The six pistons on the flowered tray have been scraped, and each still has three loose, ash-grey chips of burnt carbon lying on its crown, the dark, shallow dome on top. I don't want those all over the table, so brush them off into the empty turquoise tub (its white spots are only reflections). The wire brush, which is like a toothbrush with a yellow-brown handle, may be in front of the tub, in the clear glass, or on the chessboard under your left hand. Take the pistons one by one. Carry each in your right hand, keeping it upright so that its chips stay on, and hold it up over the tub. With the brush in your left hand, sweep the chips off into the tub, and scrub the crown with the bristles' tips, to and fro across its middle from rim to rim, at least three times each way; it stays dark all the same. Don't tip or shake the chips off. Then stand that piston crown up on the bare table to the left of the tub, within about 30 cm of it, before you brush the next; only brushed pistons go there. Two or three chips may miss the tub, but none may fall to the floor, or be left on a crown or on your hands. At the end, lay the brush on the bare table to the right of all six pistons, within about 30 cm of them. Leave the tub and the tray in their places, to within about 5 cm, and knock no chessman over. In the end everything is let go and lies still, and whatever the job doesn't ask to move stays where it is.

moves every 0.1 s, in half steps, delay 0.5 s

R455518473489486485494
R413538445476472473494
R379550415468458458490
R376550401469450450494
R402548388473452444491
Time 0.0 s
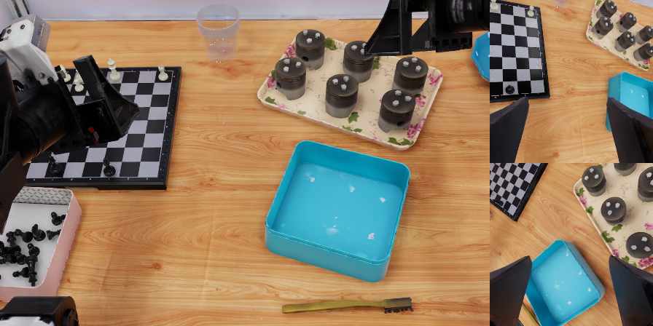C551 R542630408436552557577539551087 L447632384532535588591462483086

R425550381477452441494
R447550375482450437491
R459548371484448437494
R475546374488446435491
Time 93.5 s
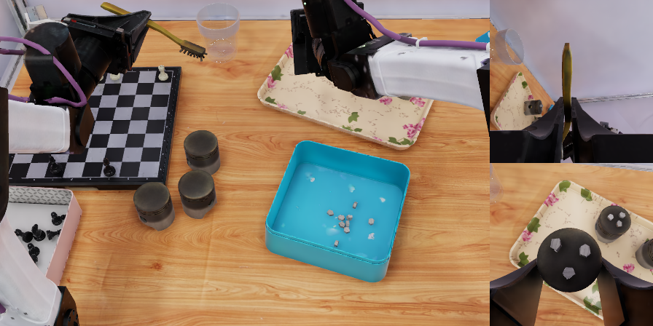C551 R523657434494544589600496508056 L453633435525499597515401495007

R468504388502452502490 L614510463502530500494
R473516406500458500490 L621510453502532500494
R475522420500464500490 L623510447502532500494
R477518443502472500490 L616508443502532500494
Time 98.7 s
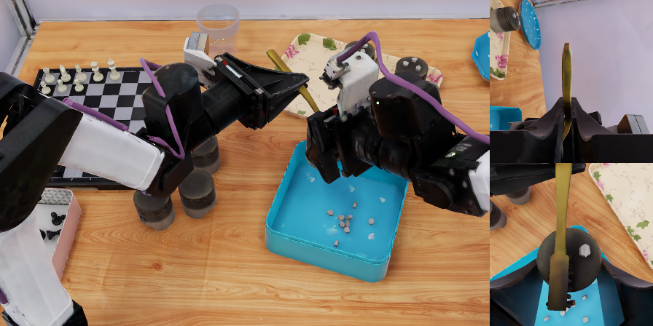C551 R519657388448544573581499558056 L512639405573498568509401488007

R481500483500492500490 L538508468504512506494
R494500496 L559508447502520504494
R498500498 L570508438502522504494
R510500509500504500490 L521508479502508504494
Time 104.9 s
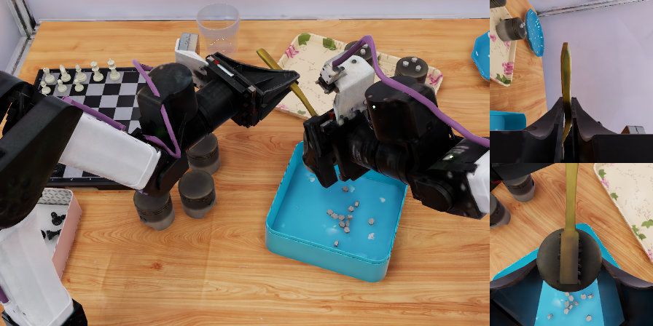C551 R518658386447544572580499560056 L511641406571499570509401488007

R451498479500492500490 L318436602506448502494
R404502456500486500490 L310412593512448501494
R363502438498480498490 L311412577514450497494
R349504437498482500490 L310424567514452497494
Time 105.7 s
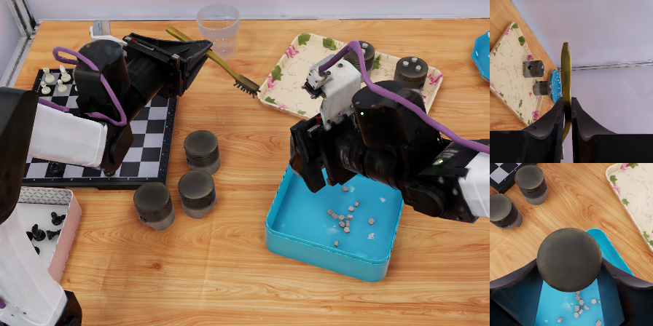C551 R510657382442543569576499565056 L472640428542504591515401498007

R365512446500490496490 L516436503516504497494
R365516444500490496490 L516436503516504497494
R389550453498492494490 L514440503516504497494
R412584461498494492490 L508454500512502497494
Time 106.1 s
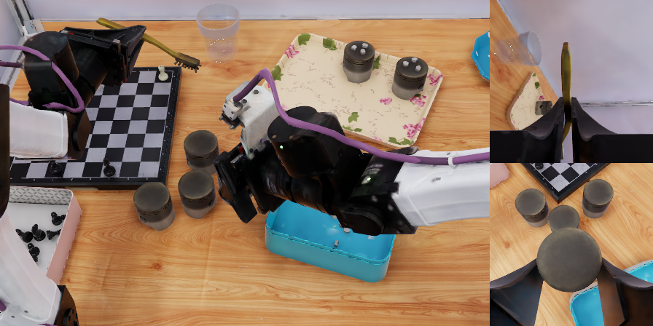C551 R485657371433543560567500574056 L449640435522506597516401502007

R457622479499500490490 L504476500506502496494
R484640495498504492490 L502490500
R498608502500506496490 L502496500
R506582502502506500490 L502496500
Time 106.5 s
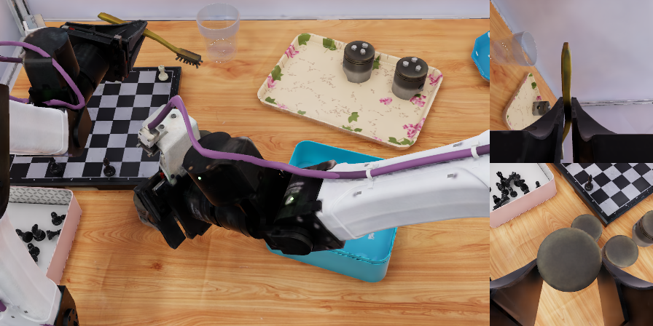C551 R461656361426541554559500581056 L450636435523503597516401499007

R510562503
R510554501
R512548499500504496490
R516544499498504492490
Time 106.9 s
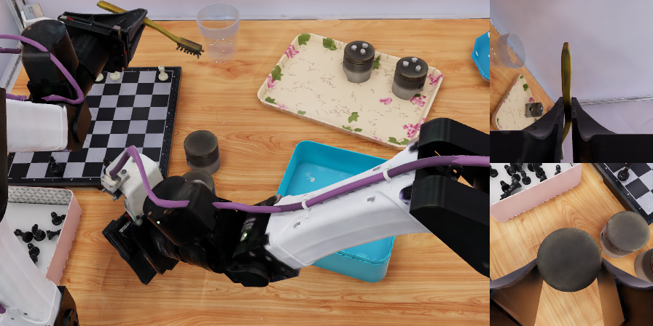C551 R452672357426544551556499583056 L451632435524499597515401496007

R518540497499504490490
R518536497499504490490
R520536497499504490490
R520538497499504490490
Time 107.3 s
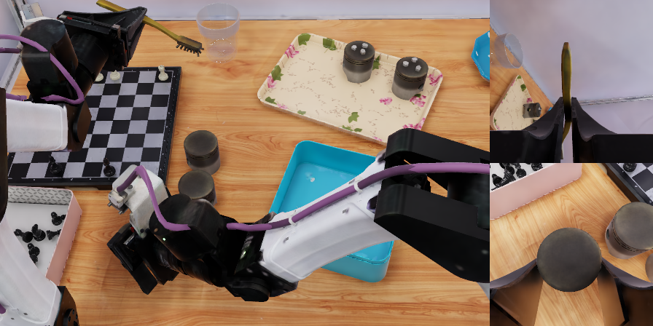C551 R451678358425541551557500582056 L451632435524498597514401495007

R518536497499504490490
R514530497498502492490
R508518496
R504506496
R504504496
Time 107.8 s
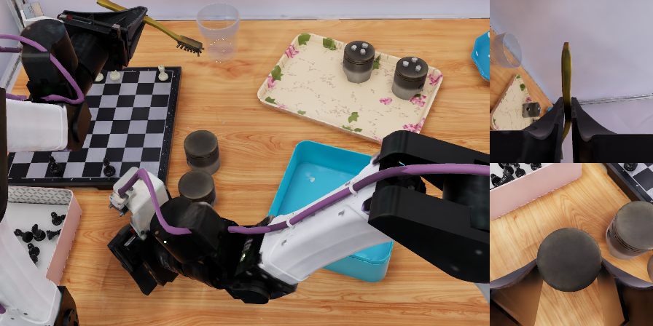C551 R451679358425541552557500582056 L451631435524498597514401494007

R502504496
R502504496
R502504498
R502504498
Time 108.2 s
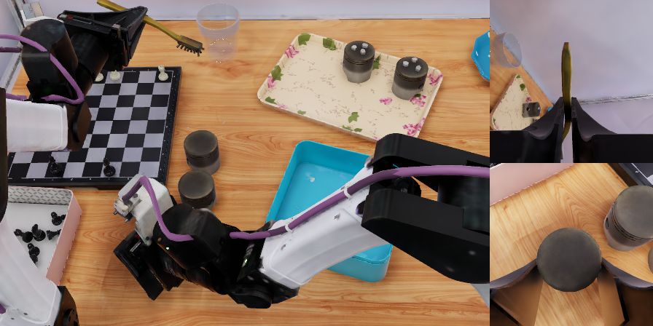C551 R452683358427543553558499581056 L451631435524498597514401494007

R502504496
R502504498
R502504498
R502504498
R502504498
R502504498
R502504498
R502504498
R502504498498500498518
R502504498498500498518
R502504498498500498516
hold
R498496500
R496494500
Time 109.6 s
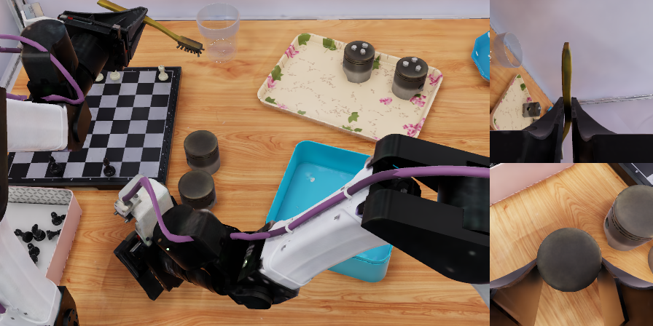C551 R452683358427543553558499581056 L451632435524498597514401495007

R496494500
R496446500
R496398500
R502350506
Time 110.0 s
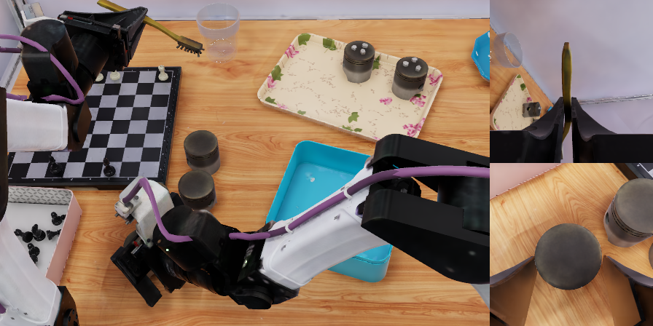C551 R453684357428545553558499581073 L451632435524498597514401495007

R495304516503500510500
R527328558501516510500
R569384596498532504500
R609456629492544494500
R628492648491552489500
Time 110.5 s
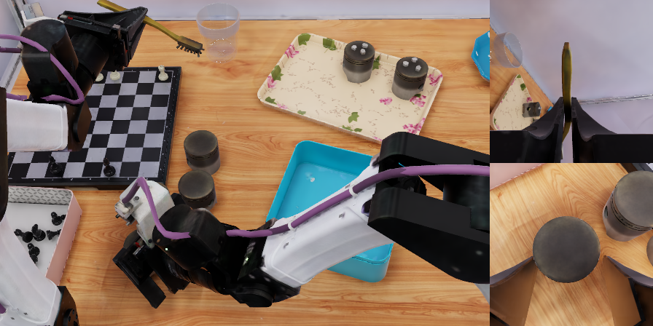C551 R455682357430548552558497581073 L451632435524498597514401495007

R632496646492554492500
R630492638492552496500
R630486634494552496500
R630486634494552498500
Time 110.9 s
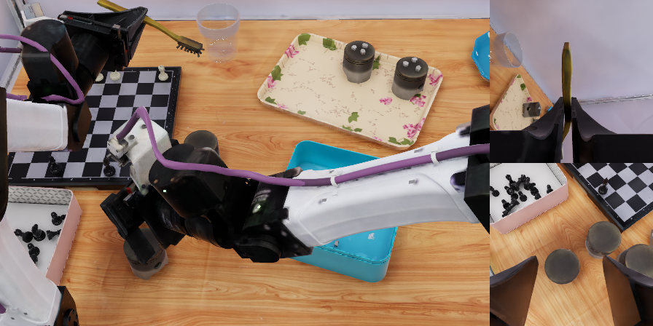C551 R457658363429543556562501578073 L451632435524498597514401495007

R630484634496552496505
R626476636496552498505
R620466641498552500505
R618470645498552500500
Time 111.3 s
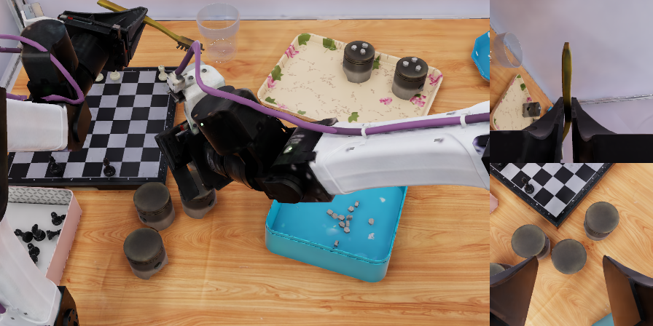C551 R475659385447550569580502560073 L451632435524498597514401495007

R620490643496552496500
R624506637492552492500
R626508634490552491500
R628502634490552491500
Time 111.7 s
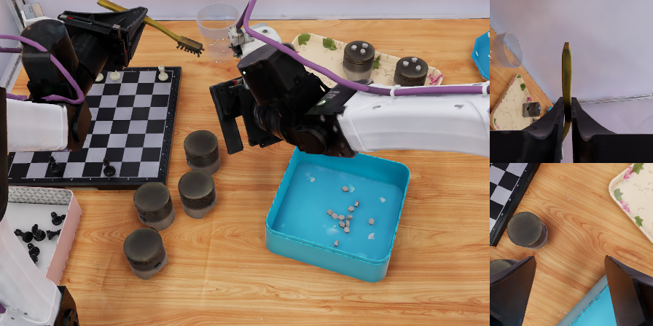C551 R495660405466555577592502539077 L451632435524498597514401495007

R632498634492552492500
R635500630490552491500
R626520613490548491500
R615538597488544491500
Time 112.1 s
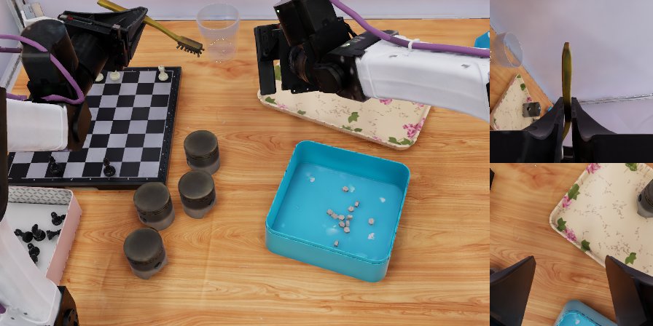C551 R512657426486556581599504515078 L451632435524498597514401495007

R583570555489532489500
R553588525490520491500
R534568504494512492500
R518538501500508494500
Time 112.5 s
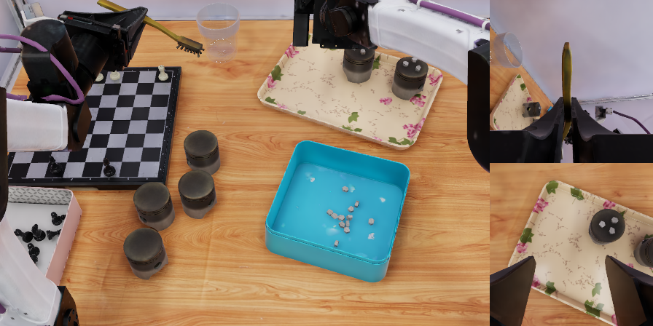C551 R529656449505559581600503491078 L451632435524498597514401495007

R513510511506508496500
R511500515508508496500
R513502513506508496500
R513502511506508494500
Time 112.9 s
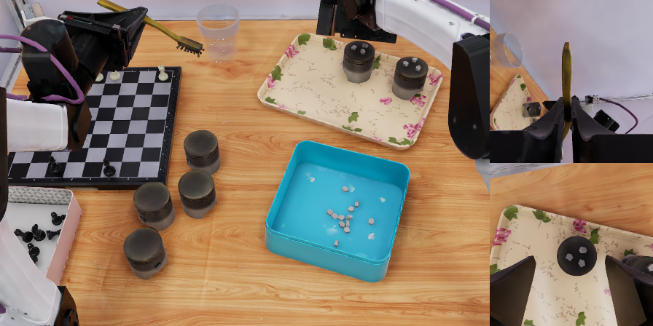C551 R541666458517563575597500478078 L451632435524498597514401495007

R511504511504506496500
R510508507
R506510502
R504506500
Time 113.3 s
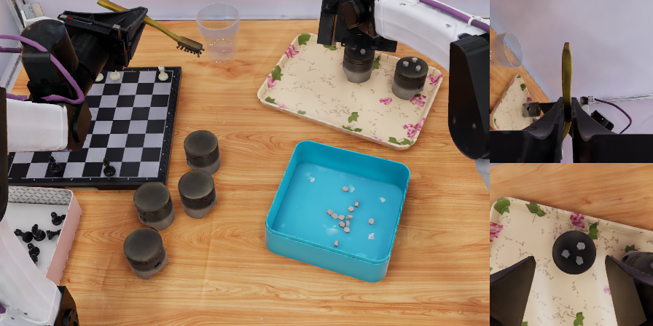C551 R541669457518564575597499477078 L451632435524498597514401495007

hold
hold
hold
R502530502
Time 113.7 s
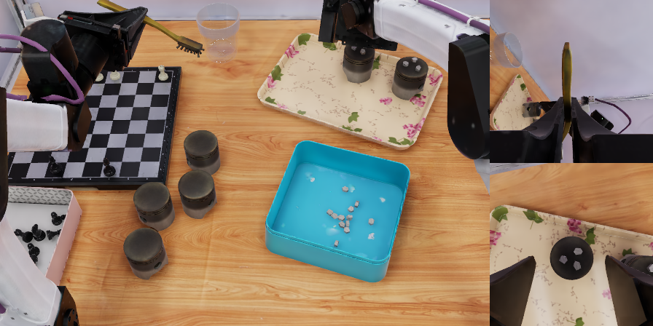C551 R542668458521562576597499475078 L451632435524498597514401495007

R502560504
R502578502498500500493
R500584502498498500493
R498550504502498500495
R495514510506498502500
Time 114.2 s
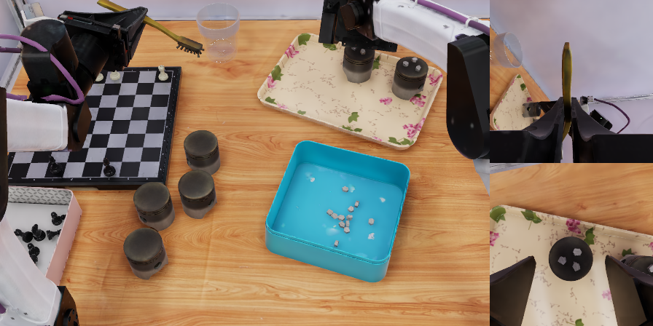C551 R542669459521561576597498474078 L451632435524498597514401495007

R493488512508498502500
R493484512506498502500
R496486508
R498488506
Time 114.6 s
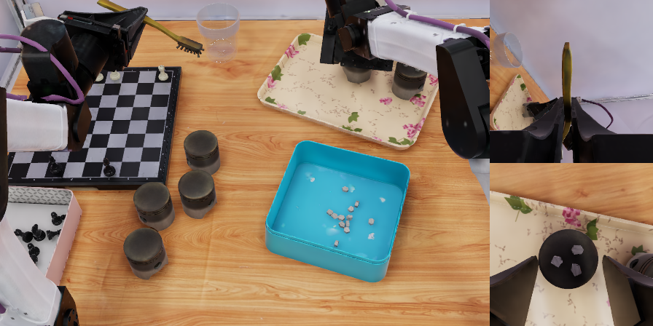C551 R543681457522564574597496474072 L451632435524498597514401495007

R498488506
R496490504
R496490504
R496490504
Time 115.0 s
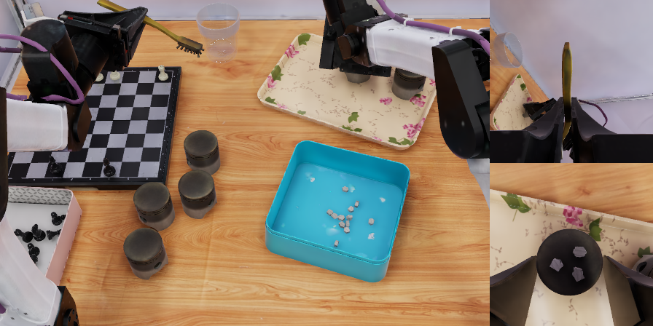C551 R542683458522563575597497474072 L451632435524498597514401495007

R498490504
R498490504
R498490504
R496492504
R496494502
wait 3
R500500498500500500488
R500500498500500500488
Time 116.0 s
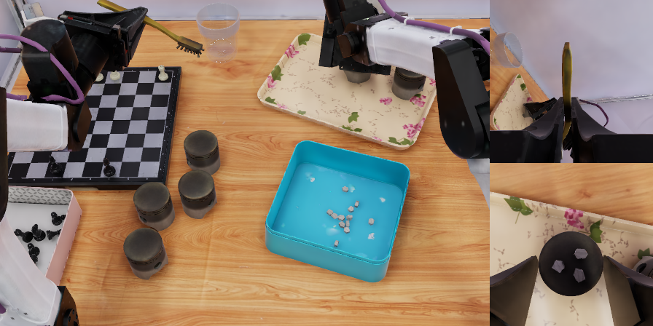C551 R542682459522562576597498474072 L451632435524498597514401495007

R500500498500500500485
R502500498500500500493
R502500498500500500482
R500500498500500500485
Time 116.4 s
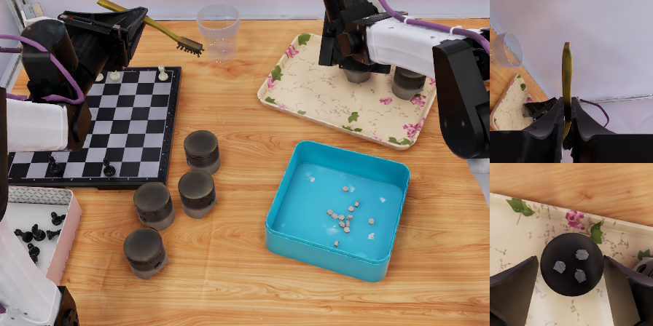C551 R542682459521562576597498475070 L451632435524498597514401495007

R500500498500500500485
R500500498500500500485
hold
R500490498
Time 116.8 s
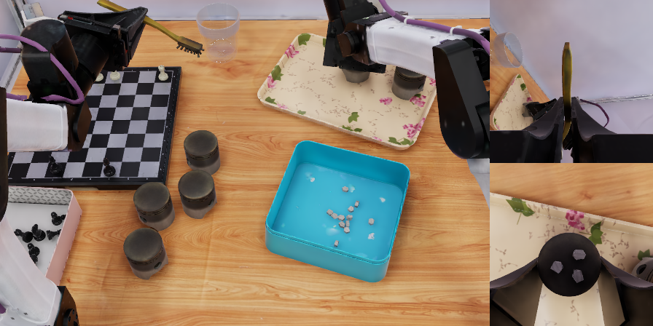C551 R542682459521562576597498475056 L451632435524498597514401495007

R500480498
R500454498
R500426498
R497392486504496500490
R493360478510492501490
R483342455514482501490
R476336434516476501490
R462370402510464501490
R448404387506456500490
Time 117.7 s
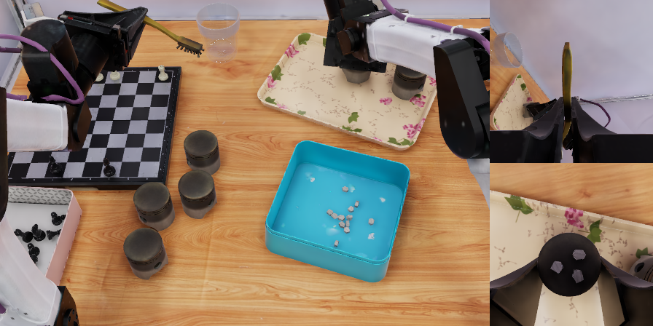C551 R542681458521563574597497475056 L451632435524498597514401495007

R439444370502448500490
R436464368504444502490
R432472364506440504490 L510502497500502500494
R428468364508438504490 L520502495500504500494
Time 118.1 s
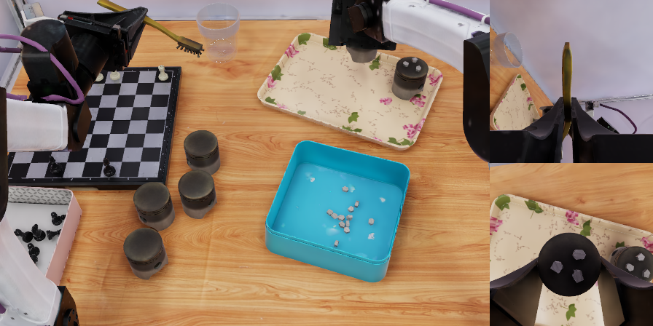C551 R542662452516560578598498482056 L451632435524498597514401495007

R425464369510438507490 L551506487500512500494
R425466371510438509490 L575508480500518500494
R431480380506444506490 L602514470502524500494
R438496386504448504490 L614516463502528500494
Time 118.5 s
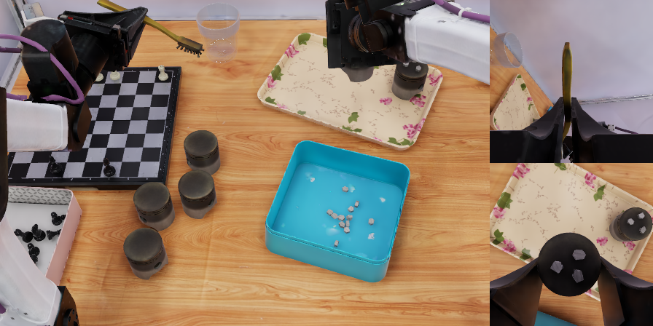C551 R536656429498564577600496506056 L451632435524498597514401495007

R445510405502454504490 L621518451502530500494
R455520417500460502490 L624518443502530500494
R465514444502472504490 L614518437502528500494
R470506462504478504490 L604524436502526500494
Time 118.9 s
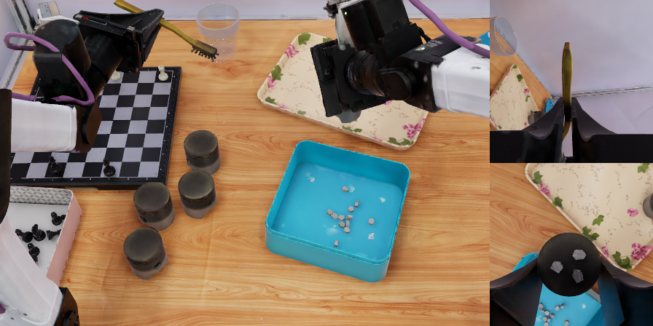C551 R527654406475564572594498534056 L460632433532499595514401494007

R475494483506486506490 L577526444500520500494
R480486497508492508490 L559524453500516500494
R482482503508494508490 L530518472502508500494
R484484503508496506490 L509512484
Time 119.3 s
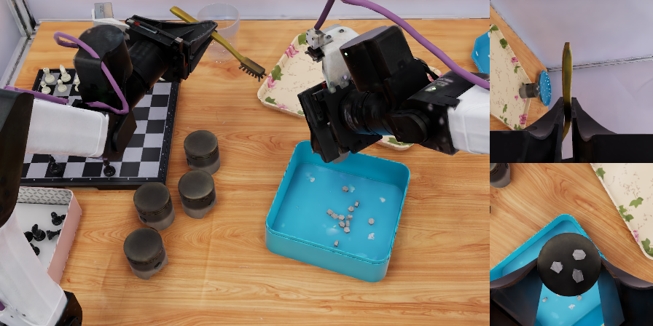C551 R521658390461567563584498554056 L481633426549498587512401491007

R486484503508496506490 L496512494
R486486503508496506490 L492512494
R488486503506498506490 L492512494
R492490502 L492514494
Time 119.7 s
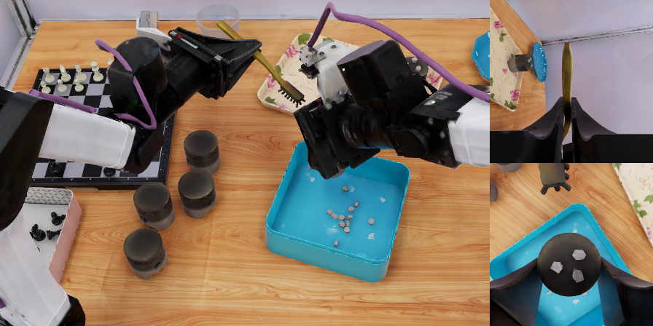C551 R520660386458568560581498559056 L496635418560498580511401490007

R494494502 L492512496
L496504500
hold
hold
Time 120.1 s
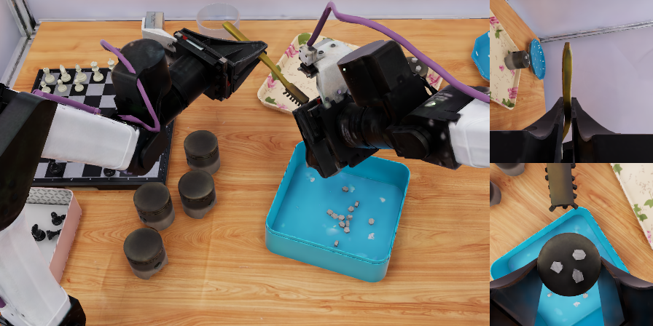C551 R519659386456566561580499559056 L497635417561497579510401488007

hold
hold
hold
R494500494500498500490 L513512491498504500494
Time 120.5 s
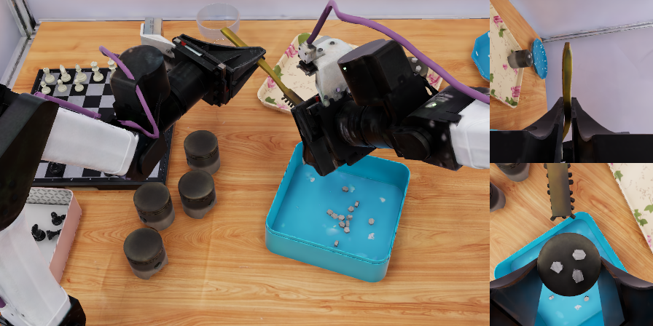C551 R518658386455564562580499560056 L497637416561498579511401489007

R487500487500494500490 L525522481498508500494
R489500489 L529526478498508500494
R492502494 L529526478500508500494
R500500498 L517510487
L508498494
L504500494
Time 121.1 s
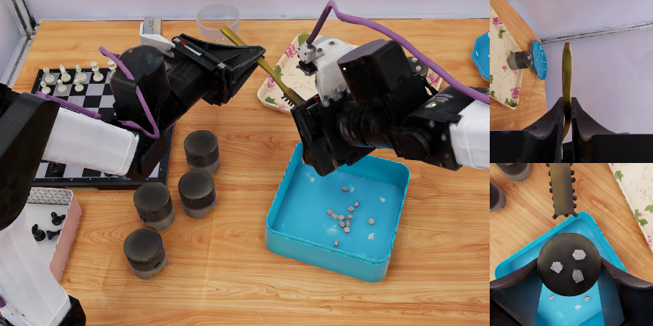C551 R518658386454564562580499560056 L497637416561497579511401488007

L504502494
L504502494
L504502494
L504502496
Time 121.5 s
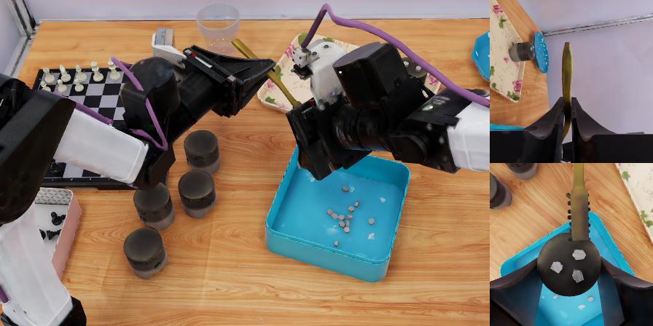C551 R516658385453564561578499562056 L500640414563498578510401488007

L504502496
L502502498
hold
hold
